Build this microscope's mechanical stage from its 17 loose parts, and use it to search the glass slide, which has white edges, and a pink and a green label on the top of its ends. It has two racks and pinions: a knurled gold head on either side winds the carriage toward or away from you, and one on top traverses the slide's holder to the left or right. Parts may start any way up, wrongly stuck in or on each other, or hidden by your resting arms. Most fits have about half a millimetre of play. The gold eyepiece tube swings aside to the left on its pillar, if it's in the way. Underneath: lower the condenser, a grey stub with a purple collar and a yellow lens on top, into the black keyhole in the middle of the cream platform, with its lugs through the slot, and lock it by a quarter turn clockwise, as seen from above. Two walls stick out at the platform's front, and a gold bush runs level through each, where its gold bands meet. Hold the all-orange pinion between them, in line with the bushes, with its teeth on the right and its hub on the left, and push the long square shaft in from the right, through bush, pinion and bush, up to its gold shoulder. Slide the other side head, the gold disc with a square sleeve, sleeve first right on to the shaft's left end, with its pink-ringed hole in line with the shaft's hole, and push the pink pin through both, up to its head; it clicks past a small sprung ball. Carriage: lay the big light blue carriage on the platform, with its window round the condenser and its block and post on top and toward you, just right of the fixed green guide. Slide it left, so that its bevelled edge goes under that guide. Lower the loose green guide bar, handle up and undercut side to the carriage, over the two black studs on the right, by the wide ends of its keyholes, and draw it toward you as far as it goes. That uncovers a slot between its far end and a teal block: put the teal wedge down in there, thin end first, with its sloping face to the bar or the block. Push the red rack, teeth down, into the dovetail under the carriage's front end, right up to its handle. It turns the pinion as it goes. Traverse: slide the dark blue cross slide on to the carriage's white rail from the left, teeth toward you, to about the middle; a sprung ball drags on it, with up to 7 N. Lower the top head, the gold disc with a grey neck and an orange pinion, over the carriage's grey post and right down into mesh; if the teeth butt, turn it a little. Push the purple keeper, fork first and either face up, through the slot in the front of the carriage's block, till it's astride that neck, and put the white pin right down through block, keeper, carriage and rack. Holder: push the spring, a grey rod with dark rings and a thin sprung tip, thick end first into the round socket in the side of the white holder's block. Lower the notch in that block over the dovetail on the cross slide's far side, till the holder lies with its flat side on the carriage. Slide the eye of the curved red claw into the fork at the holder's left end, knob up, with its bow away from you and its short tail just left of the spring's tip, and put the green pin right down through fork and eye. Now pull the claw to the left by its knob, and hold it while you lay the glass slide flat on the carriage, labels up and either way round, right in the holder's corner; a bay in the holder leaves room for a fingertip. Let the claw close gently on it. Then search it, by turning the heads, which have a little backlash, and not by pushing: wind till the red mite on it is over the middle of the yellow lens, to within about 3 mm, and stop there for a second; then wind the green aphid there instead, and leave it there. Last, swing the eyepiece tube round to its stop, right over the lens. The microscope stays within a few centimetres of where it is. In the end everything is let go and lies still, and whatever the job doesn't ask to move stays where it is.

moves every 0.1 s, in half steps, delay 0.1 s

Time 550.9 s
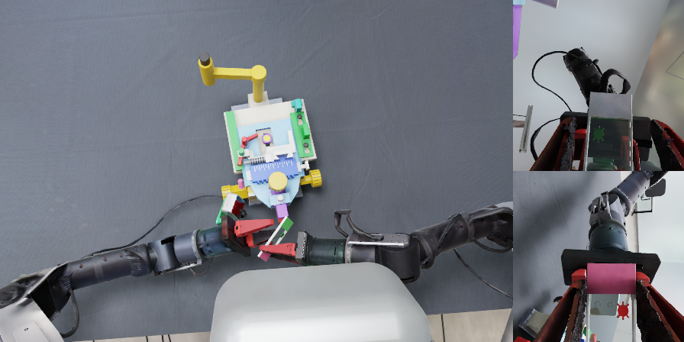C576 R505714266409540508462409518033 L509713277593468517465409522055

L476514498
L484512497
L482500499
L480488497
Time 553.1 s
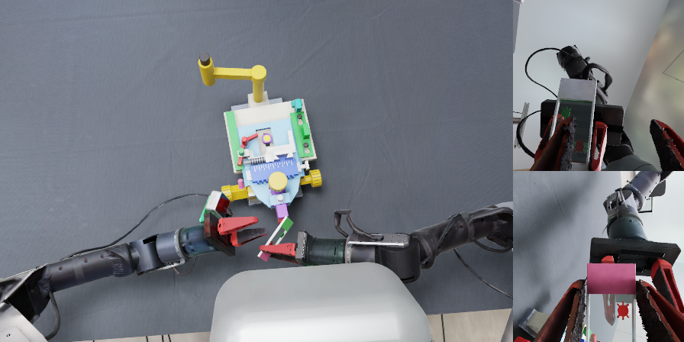C576 R505714266409540508462409518033 L501708278593468517465410525055

L486498535498512498500
L481498539496514500500
L479500541494516502500
L477498541494520504500
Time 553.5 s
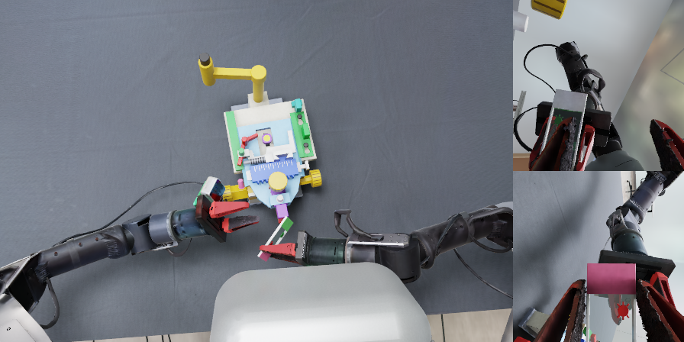C576 R505714266409540508462409518033 L498708285594468510466412533055

L477498541494522506500
L477500543493522510500
L475500540491522511500
L473502538489522515500
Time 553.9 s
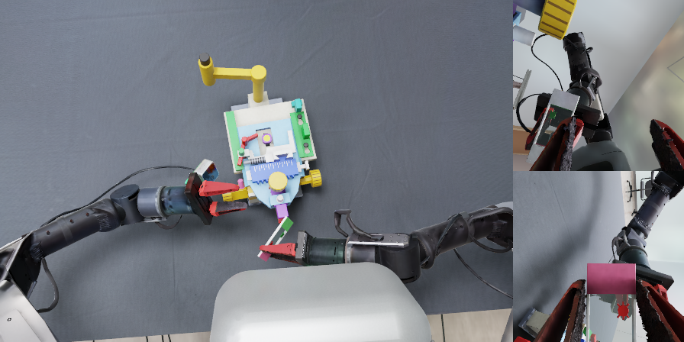C576 R505714266409540508462409518033 L492708292596473498477414545055

L473502536489520517500
L474502534489518519500
L474504532489518519500
L474504528489514519500
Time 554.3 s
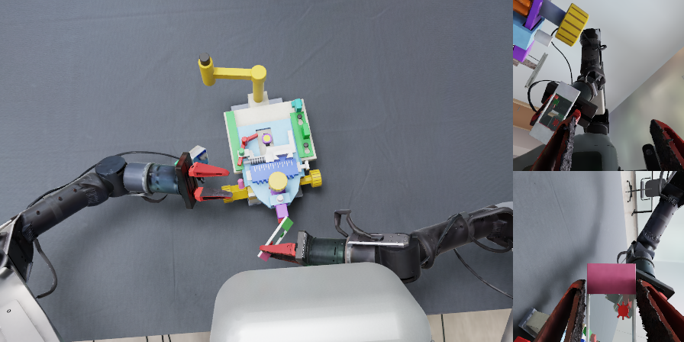C576 R505714266409540508462409518033 L486710299598485485496418557055

L478502525489512517500
L481502519491510515500
L487504517493506512500
L493502510496504506500
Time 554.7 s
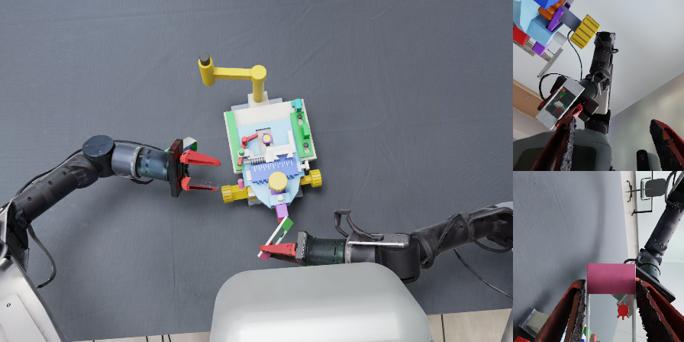C576 R505714266409540508462409518033 L482710302598493480507422563055

L498502504
hold
hold
hold
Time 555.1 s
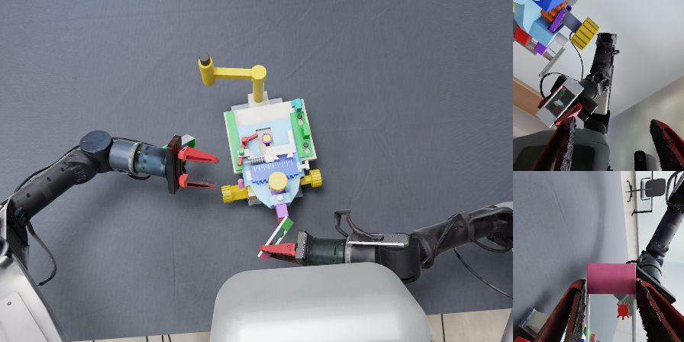C576 R505714266409540508462409518033 L481710303598494479509423564055

hold
L502504500500502504500
L504506502495504508500
L509508511491504511500
L513512515489506515500
